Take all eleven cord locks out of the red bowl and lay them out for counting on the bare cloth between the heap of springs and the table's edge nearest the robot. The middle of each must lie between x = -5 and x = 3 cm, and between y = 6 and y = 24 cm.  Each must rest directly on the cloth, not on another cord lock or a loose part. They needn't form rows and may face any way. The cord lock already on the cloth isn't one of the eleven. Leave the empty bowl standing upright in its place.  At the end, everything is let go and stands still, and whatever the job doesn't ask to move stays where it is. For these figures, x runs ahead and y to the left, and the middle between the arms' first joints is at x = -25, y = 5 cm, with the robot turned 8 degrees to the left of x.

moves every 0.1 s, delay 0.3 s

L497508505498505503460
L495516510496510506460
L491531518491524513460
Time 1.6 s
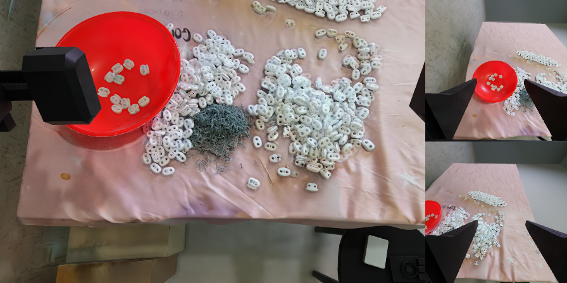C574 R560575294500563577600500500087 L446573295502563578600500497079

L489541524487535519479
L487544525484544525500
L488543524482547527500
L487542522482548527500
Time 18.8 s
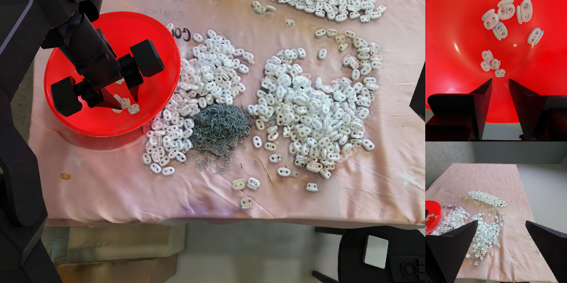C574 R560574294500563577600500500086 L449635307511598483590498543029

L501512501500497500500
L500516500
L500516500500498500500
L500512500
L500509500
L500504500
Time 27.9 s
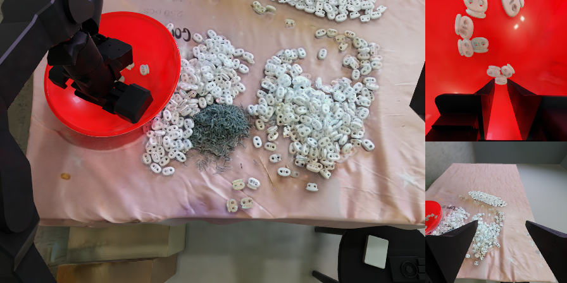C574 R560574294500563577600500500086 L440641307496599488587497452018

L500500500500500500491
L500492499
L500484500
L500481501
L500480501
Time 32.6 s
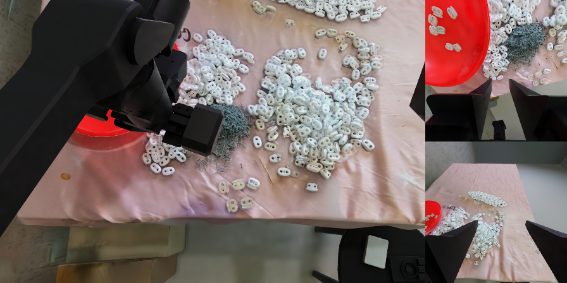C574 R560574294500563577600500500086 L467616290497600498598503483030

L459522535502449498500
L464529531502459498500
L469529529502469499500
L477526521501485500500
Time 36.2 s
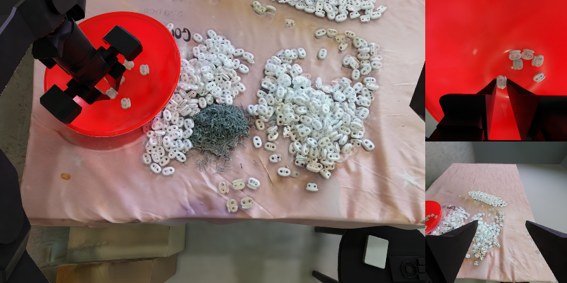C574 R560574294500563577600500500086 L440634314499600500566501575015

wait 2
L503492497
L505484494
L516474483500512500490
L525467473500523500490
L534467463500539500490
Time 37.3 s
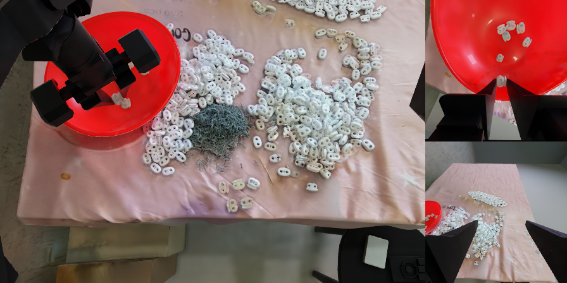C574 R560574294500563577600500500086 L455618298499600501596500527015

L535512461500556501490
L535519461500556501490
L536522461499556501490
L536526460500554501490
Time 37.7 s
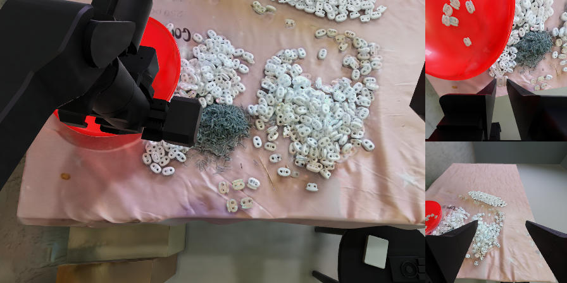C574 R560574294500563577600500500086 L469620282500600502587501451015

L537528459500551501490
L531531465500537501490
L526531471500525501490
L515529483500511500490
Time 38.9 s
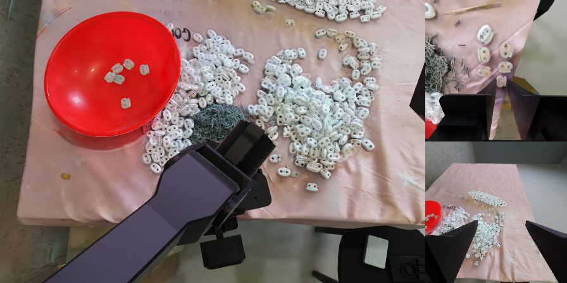C574 R560574294500563577600500500086 L490643260501600501518501402015

L499499500500500500516
L499491501500500500514
L499483501
L491471511500492500500
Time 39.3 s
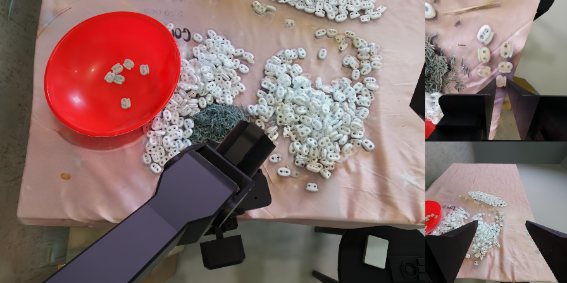C574 R560574294500563577600500500086 L490642260501600501519501402031

L482463521499483500500
L471460534499470500500
L465464539499461500500
L461468543498454500500
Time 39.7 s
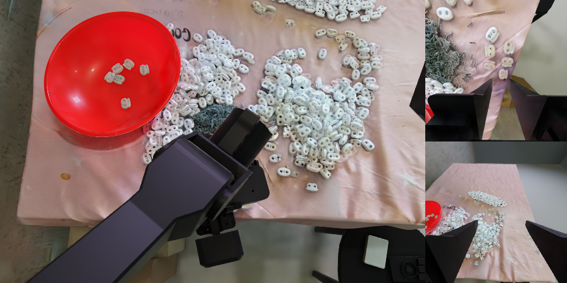C574 R560574294500563577600500500086 L485631266500600500534500406029

L461470545498451500500
L459476547498450500500
L458480547498449500500
L459498547498452500500
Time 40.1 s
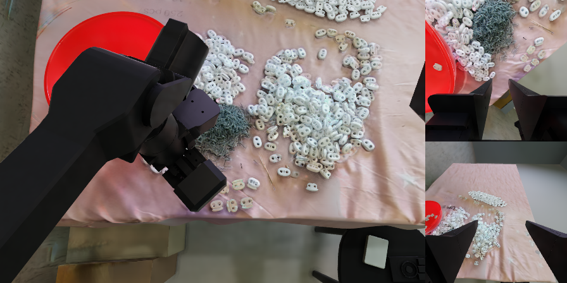C574 R560574294500563577600500500086 L471619281500600498578499438029

L460513546498456500500
L467528539498466500500
L472532532499473500500
L481532522500487500500
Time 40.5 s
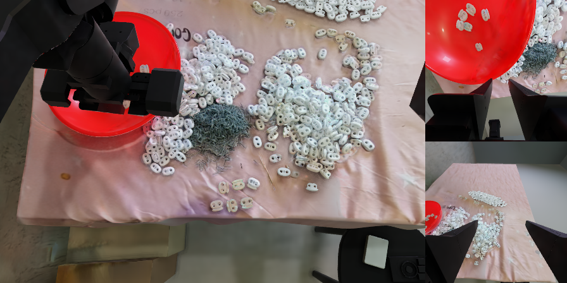C574 R560574294500563577600500500086 L453620302501600495600499506029

L486528517500496500500
L493519509
L496514504
L499506501
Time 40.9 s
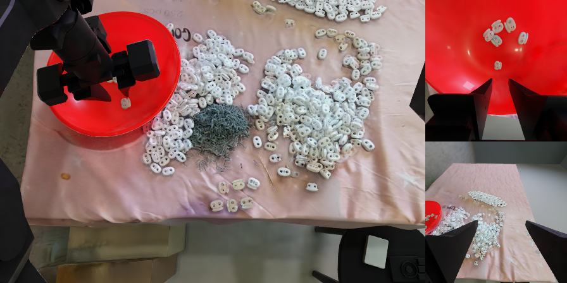C574 R560574294500563577600500500086 L446631310502600495597500523029

L500502500
hold
hold
L501506501500501500500
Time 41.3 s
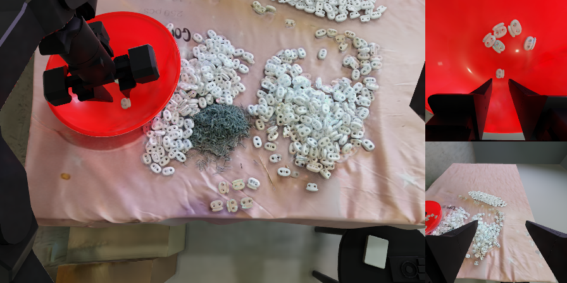C574 R560574294500563577600500500086 L445634311502600494597500523029

L501513502500503500500
L500516502
L500516501
L500512500
L500509500
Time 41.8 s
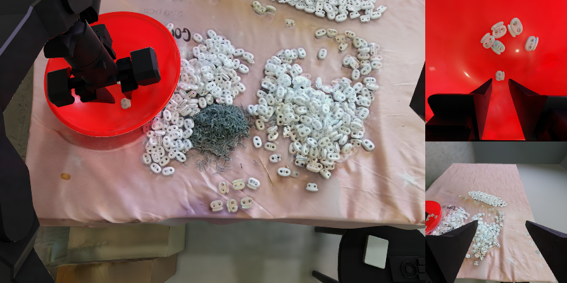C574 R560574294500563577600500500086 L445639311502600494598500520029

L500504500
hold
hold
hold
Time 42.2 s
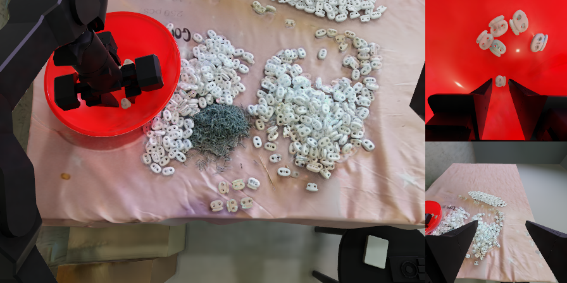C574 R560574294500563577600500500086 L445642311502600494598500520029

L500501500500501500479
L500500500500500500479
L500500500500500500491
L500500500500500500495
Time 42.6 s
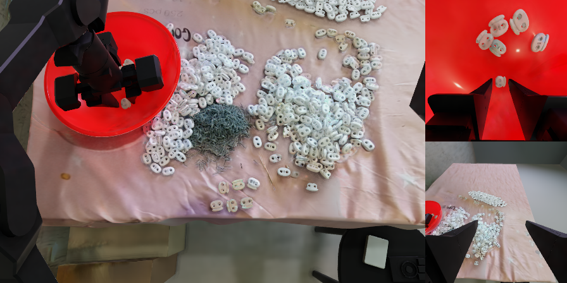C574 R560574294500563577600500500086 L445642311502600494598500520018

L500500500500500500495
L500500500500500500495
L500492501500500500504
L500484500
L500481501
L500482500
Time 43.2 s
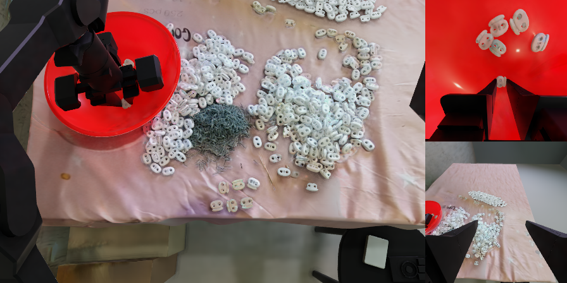C574 R560574294500563577600500500086 L445640311502600495598499520014

L500489500
L500496500
hold
hold
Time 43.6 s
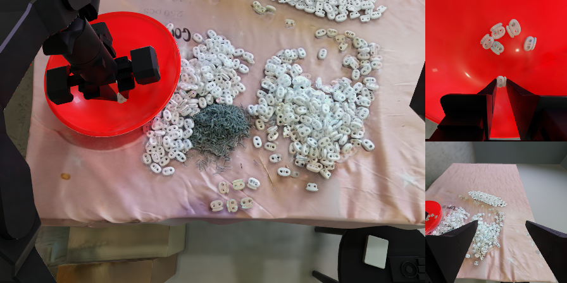C574 R560574294500563577600500500086 L445634311502600494598500520014

L502492498
L504484496
L513473487500509500500
L520466480501518500500
L529463469500532501500
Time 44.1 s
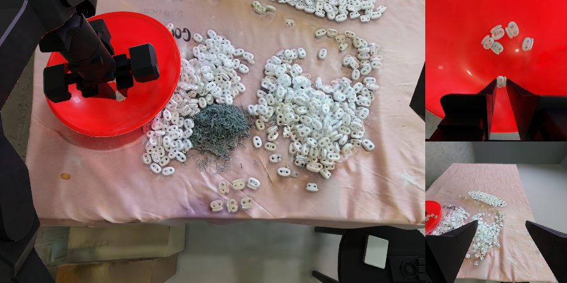C574 R560574294500563577600500500086 L446630310502600494598500519014

L535464464500541501500
L541482459500549501500
L543498456500552501500
L541517457500553502500
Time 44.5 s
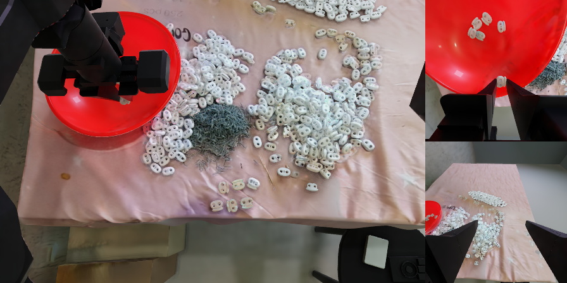C574 R560574294500563577600500500086 L457617300499600495598500481014

L540526459500552501500
L536534462500546501500
L533536465500541501500
L527535473501529501500
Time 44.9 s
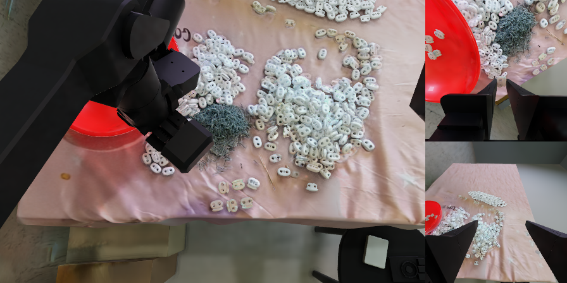C574 R560574294500563577600500500086 L473621283496600497560500420014

L520534480500520501500
L511529489500509500500
L505525495
L501517499
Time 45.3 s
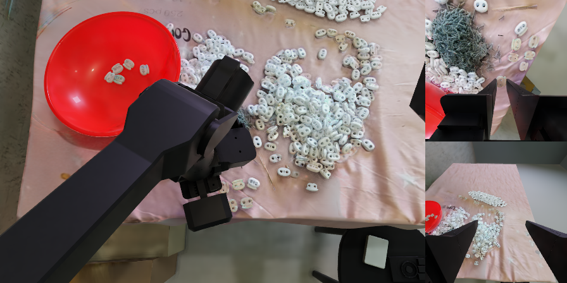C574 R560574294500563577600500500086 L484635271494600499521500402014

L500512499
L500506499
L500503500
hold
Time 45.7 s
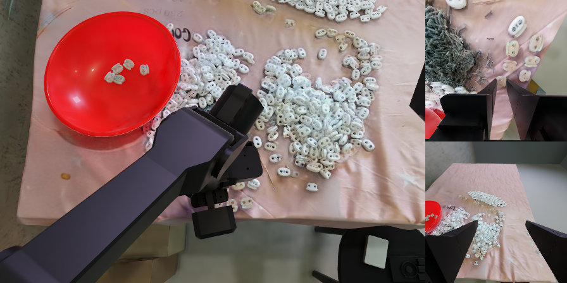C574 R560574294500563577600500500086 L485642270494600499518501402014

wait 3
L500499500500500500514
L500498500500500500514
L500490500500500500509
L499483500
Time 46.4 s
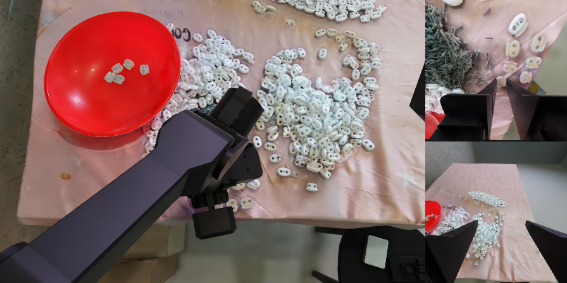C574 R560574294500563577600500500086 L485643270494600499518500402017

L494470511501492499500
L489460520502484497500
L482456534503471495500
L478459542503463494500
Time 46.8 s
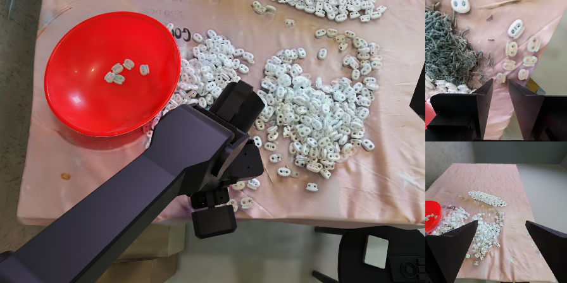C574 R560574294500563577600500500086 L484634273495600500524501403026

L474464548504455493500
L472468550504452492500
L471480554504451492500
L471490556504451492500
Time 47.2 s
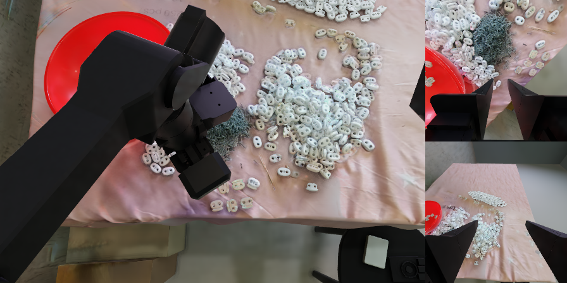C574 R560574294500563577600500500086 L476620287501600504564502423026

L471509555504454492500
L472520553504458492500
L475527547502467494500
L478527541502475496500
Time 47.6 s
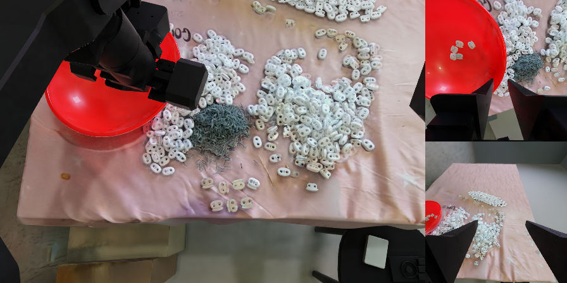C574 R560574294500563577600500500086 L464616309506599512598497481026

L484525530501488498500
L487523523500496499500
L493517513
L497512506
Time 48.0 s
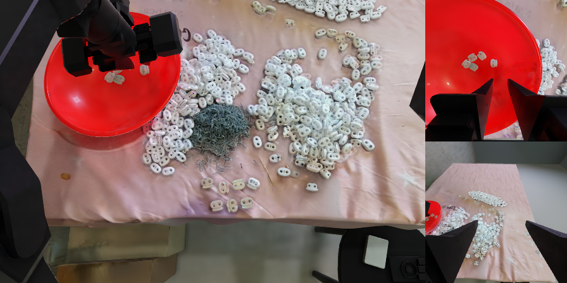C574 R560574294500563577600500500086 L455629327506598516598491518026

L500506501
L500502500
hold
hold
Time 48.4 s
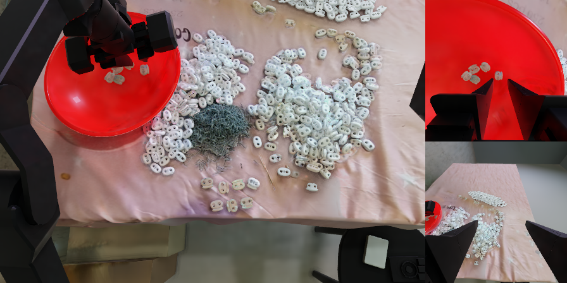C574 R560574294500563577600500500086 L453633329506598516598491517026

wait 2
L500507502
L500513503500499500500
L499517502
L499517501
L499513500
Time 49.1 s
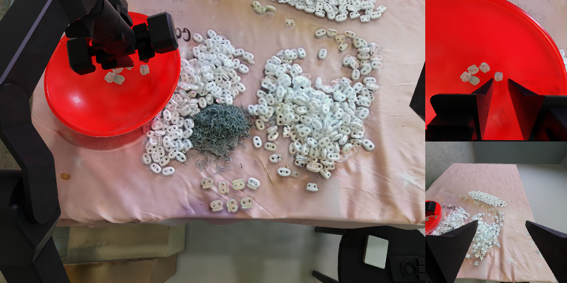C574 R560575294500563577600500500086 L454636330506598516598491517026

L500510500
L500505500
hold
hold
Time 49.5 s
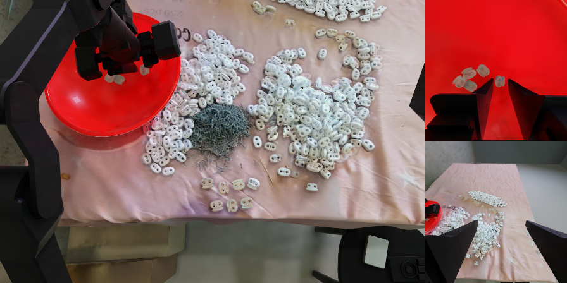C574 R560575294500563577600500500086 L454641330506598516598491518026

hold
hold
L500501500500499500482
L500500500500499500482
L500501499500500500493
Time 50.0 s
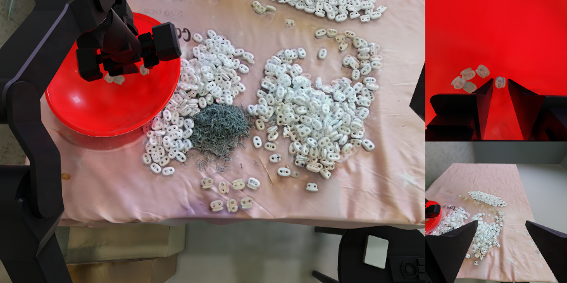C574 R560575294500563577600500500086 L454641330506598516598491518026

L500501500500500500494
L500501499500500500494
L500500500500500500494
L500492500
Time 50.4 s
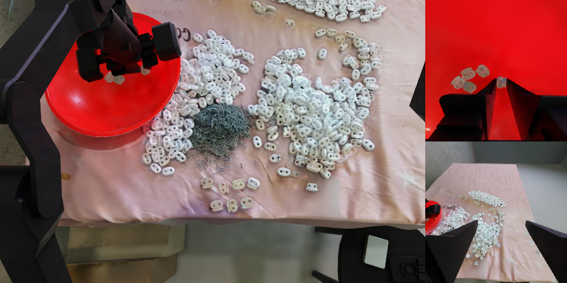C574 R560574294500563577600500500086 L454641330506598516598491518015

L501484500
L500480500
L500480501
L500488500
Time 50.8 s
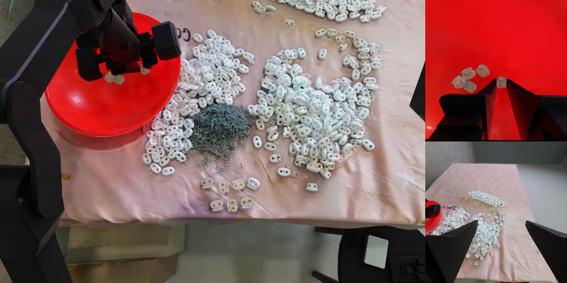C574 R560574294500563577600500500086 L454638330506599516598491518015

L500496501
hold
hold
hold
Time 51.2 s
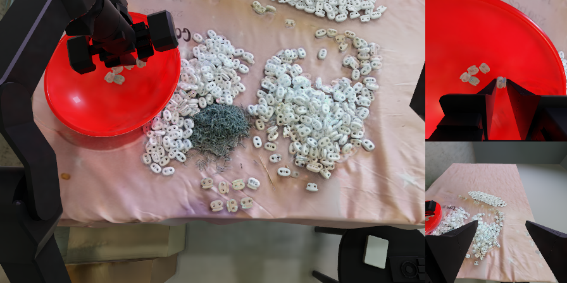C574 R560574294500563577600500500086 L454634330506599516598491518015

hold
L501492496
L503484493
L509476480501506501490
L514473468501513501490
L519470456501524502490
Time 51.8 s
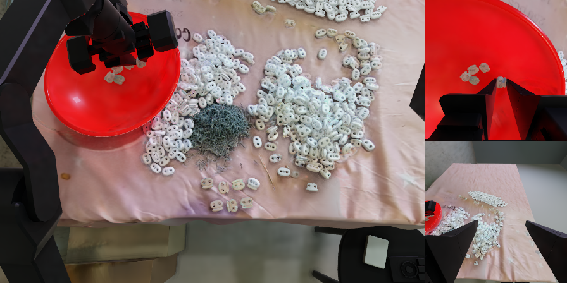C574 R560574294500563577600500500086 L454631329506598516598491518015

L522469450500532503490
L524477444500539504490
L525484443501543504490
L524500442501545503490
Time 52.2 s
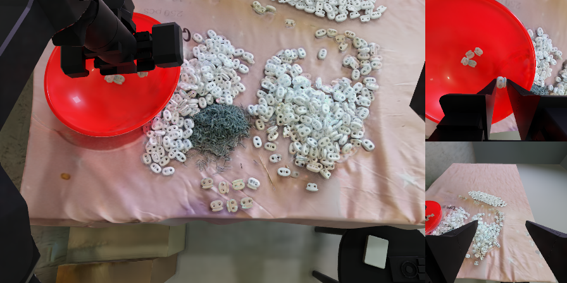C574 R560574294500563577600500500086 L462618310509599515598494482015

L524512443501545503490
L524524444500544504490
L524528446501543504490
L522531449501538503490
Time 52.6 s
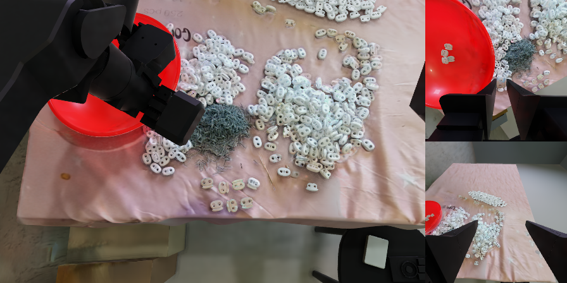C574 R560574294500563577600500500086 L472618287513599509569498428015

L520532452500533503490
L516531462500522502490
L513531470500514501490
L507528483501505500490
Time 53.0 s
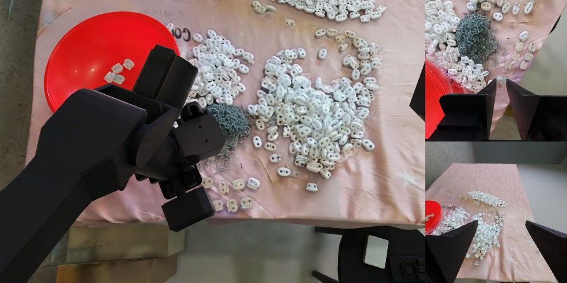C574 R560574294500563577600500500086 L480629269512599504530500405015

L504525491
L501517497
L500512499
L500506500
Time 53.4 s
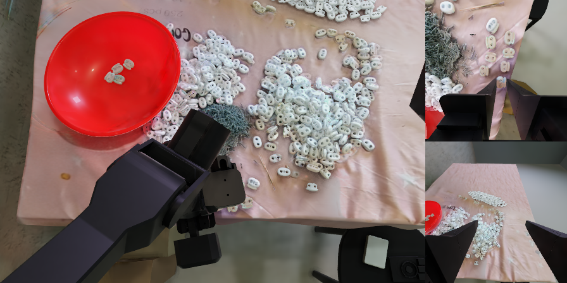C574 R560574294500563577600500500086 L484640261512599503518501402015

L500502500
hold
hold
L499500499500500501516
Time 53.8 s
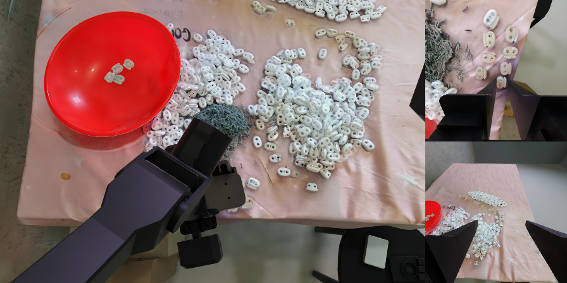C574 R560574294500563577600500500086 L484643261512599504518501402015

L500499499500501500516
L499492501500500500514
L500484501
L494471512500497500500
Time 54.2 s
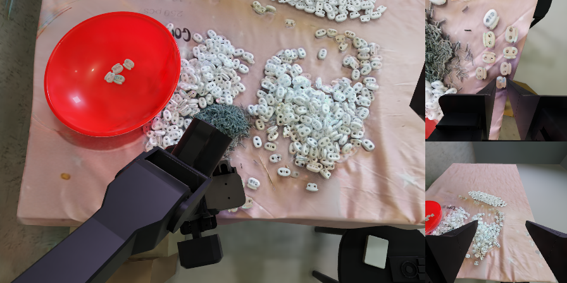C574 R560574294500563577600500500086 L484642261512599504518501402031

L489462523501493500500
L481459537502487499500
L477461544502483498500
L474466550502479498500
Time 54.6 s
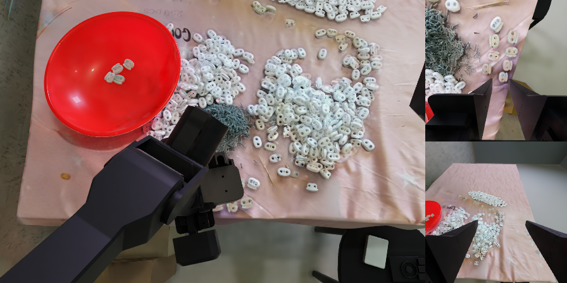C574 R560574294500563577600500500086 L480631267512599505525502403029

L474469551503478498500
L472476554503476498500
L471481556503476498500
L470496557503476498500
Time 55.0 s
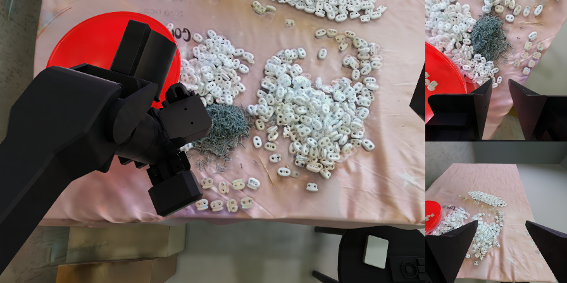C574 R560574294500563577600500500086 L472619284512599510548504412029

L470507557503476498500
L471518555503478499500
L472521554503481499500
L476522548502486499500
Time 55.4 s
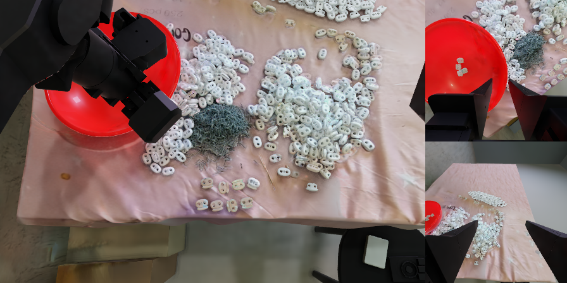C574 R560574294500563577600500500086 L458618310509598518577505436029

L478522543501490499500
L483519533501495500500
L486517526
L493514514
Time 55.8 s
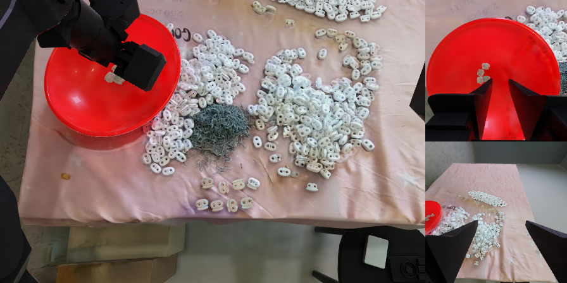C574 R560574294500563577600500500086 L449627327506597522587506451029

L497510508
L499505502
hold
hold
